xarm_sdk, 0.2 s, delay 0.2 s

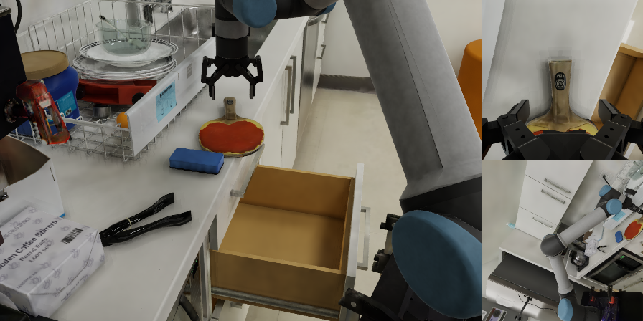R 673 -365 54, 1 0 -100, -84 -54 0, 85. Camera 111 563 556, 42 -73 -54, -87 -50 0
arm.set_servo_cartesian([673.1, -365.4, 53.5, -179.7, -0.3, -57.2])
arm.set_gripper_position(850)

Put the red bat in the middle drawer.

arm.set_servo_cartesian([674.5, -364.5, 45.8, -179.8, -0.2, -57.7])
